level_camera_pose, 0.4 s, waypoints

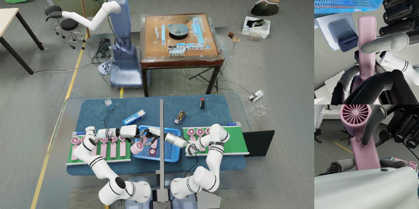R -112 1086 414, -79 22 -57, -61 -21 76, 46, tips 0 92 127, -13 127 154, -14 79 84, -31 80 76, -48 86 70. L -133 1058 392, 55 54 -64, 80 -57 21, 29, tips 14 92 123, 34 124 145, 27 79 92, 41 82 80, 57 89 63. Camera 1394, -2 84 54, 100 2 0
R472771353421522443439479576046t500500500i500500500m500500500r500500500l500500500 L467765348555554436580443521029t500500500i500500500m500500500r500500500l500500500

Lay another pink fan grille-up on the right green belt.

R472771353421522443439479576000i500501500 L467764348555554436580443521054t502495506i500507501
